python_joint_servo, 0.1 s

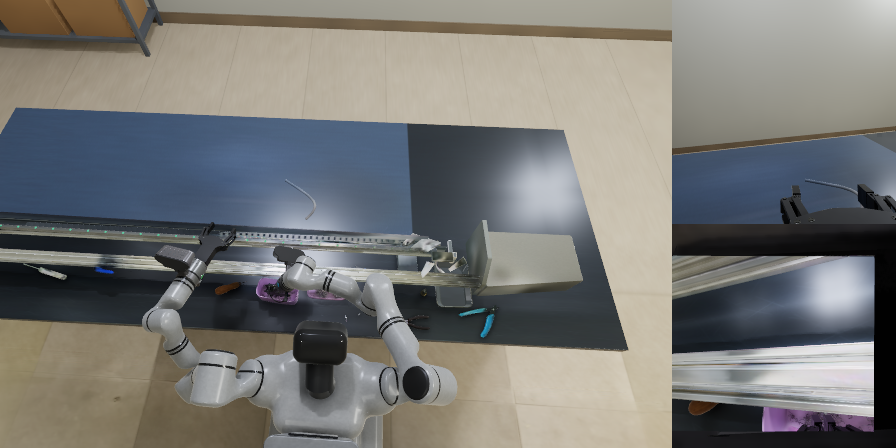R joints 92 123 -121 -47 -114 -65 250, 308 196 25, 7 38 -92, -3 -92 -38, 7. L joints -3 -111 38 120 109 78 -154, 427 337 269, 93 -23 -27, -24 -97 2, 66. Camera -95 -34 1325, 47 2 -88, 5 -100 0
right.servo_j([1.607, 2.139, -2.115, -0.825, -1.987, -1.138, 4.356])
right.gripper.move(0.007)
left.servo_j([-0.049, -1.936, 0.666, 2.099, 1.909, 1.367, -2.691])
left.gripper.move(0.066)

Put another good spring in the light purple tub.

right.servo_j([1.620, 2.010, -2.180, -0.988, -1.890, -1.190, 4.454])
right.gripper.move(0.009)
